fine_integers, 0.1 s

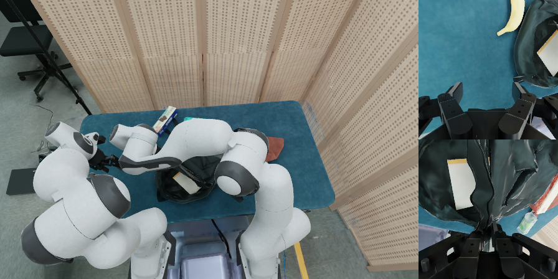R 319 133 205, -3 -61 -79, 71 -57 41, 9. L 305 424 193, -5 -34 -94, 4 -94 34, 71. Camera -133 -24 1176, 52 0 -85, 0 -100 0
31859,13251,20485,23386,9596,-3667,918,30509,42388,19299,27930,388,-840,7054

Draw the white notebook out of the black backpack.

33958,10032,21418,25171,11251,-5456,33,29625,34344,18365,28081,455,-616,5939
